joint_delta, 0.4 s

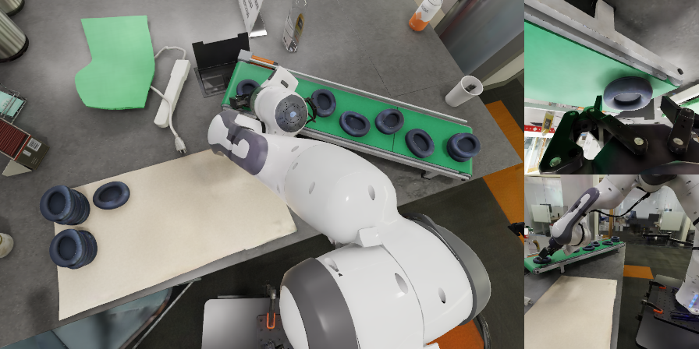R joints 8 40 8 -103 26 185 -31, 782 162 110, 63 18 -75, -26 96 2, 88. Camera 291 202 818, 32 -9 -94, -1 -100 9

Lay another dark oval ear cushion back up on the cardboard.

R528552469567498497509501
